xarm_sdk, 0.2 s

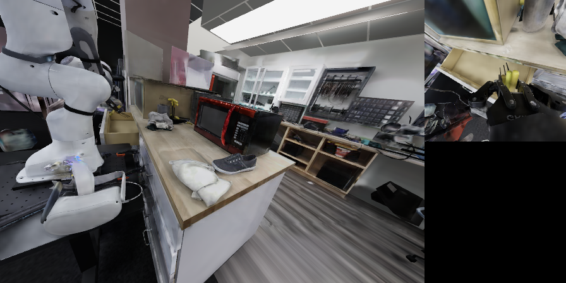R 435 -153 84, 47 -51 -72, -88 -35 -32, 37. Camera -663 -128 317, 69 -62 -36, -60 -78 19
arm.set_servo_cartesian([435.0, -152.9, 84.4, -156.1, -38.1, -83.5])
arm.set_gripper_position(357)

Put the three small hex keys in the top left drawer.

arm.set_servo_cartesian([484.1, -164.4, -1.1, -169.4, -39.6, -62.0])
arm.set_gripper_position(2)
